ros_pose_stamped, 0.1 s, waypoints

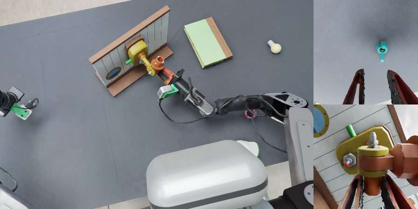R 520 -36 174, 81 58 9, 18 -39 91, 18. L 565 540 85, 25 14 -96, -63 78 -5, 25. Camera 164 69 1029, 26 -7 -96, -25 -97 0
right_pose: {position: {x: 0.5203, y: -0.0365, z: 0.1743}, orientation: {x: 0.431, y: 0.520, z: 0.713, w: 0.191}}
right_gripper: {position: 0.0175}
left_pose: {position: {x: 0.5654, y: 0.5405, z: 0.0852}, orientation: {x: -0.332, y: 0.932, z: 0.023, w: 0.143}}
left_gripper: {position: 0.0251}

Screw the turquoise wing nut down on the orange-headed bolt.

right_pose: {position: {x: 0.5205, y: -0.0367, z: 0.1743}, orientation: {x: 0.431, y: 0.520, z: 0.713, w: 0.191}}
right_gripper: {position: 0.0000}
left_pose: {position: {x: 0.5471, y: 0.5472, z: 0.0502}, orientation: {x: -0.322, y: 0.938, z: 0.038, w: 0.126}}
left_gripper: {position: 0.0244}
